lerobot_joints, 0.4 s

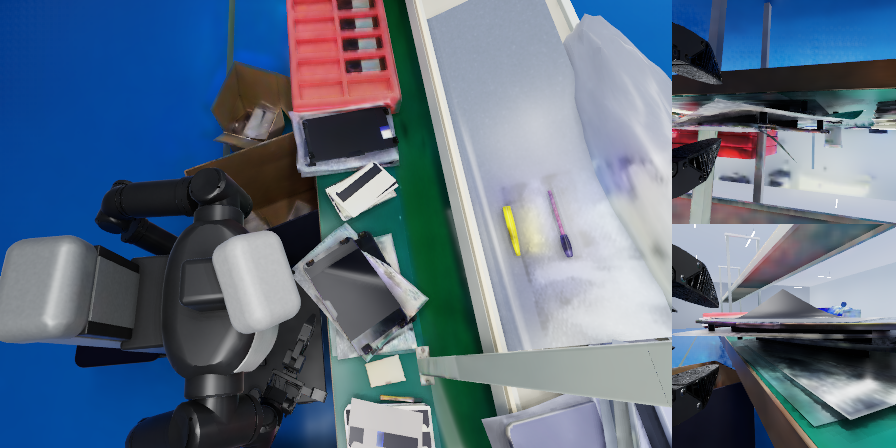R joints 45 -8 -5 -118 -64 56 35, 168 -7 45, 47 88 -13, -6 -11 -99, 59. L joints 73 6 -13 -112 84 -8 -48, 108 140 44, 98 -16 -14, 14 -2 99, 56. Camera 226 -150 1214, 3 36 -93, 100 -9 0
{"right_j1.pos": 45.0, "right_j2.pos": -7.5, "right_j3.pos": -5.3, "right_j4.pos": -118.0, "right_j5.pos": -63.9, "right_j6.pos": 55.6, "right_j7.pos": 35.2, "right_grip.pos": 63, "left_j1.pos": 72.8, "left_j2.pos": 6.2, "left_j3.pos": -12.8, "left_j4.pos": -111.7, "left_j5.pos": 83.9, "left_j6.pos": -8.3, "left_j7.pos": -47.7, "left_grip.pos": 60}

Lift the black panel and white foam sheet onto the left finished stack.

{"right_j1.pos": 41.0, "right_j2.pos": -7.9, "right_j3.pos": 1.5, "right_j4.pos": -116.5, "right_j5.pos": -67.0, "right_j6.pos": 52.0, "right_j7.pos": 27.9, "right_grip.pos": 62, "left_j1.pos": 64.7, "left_j2.pos": 21.9, "left_j3.pos": -12.4, "left_j4.pos": -109.0, "left_j5.pos": 88.0, "left_j6.pos": -3.2, "left_j7.pos": -50.4, "left_grip.pos": 61}
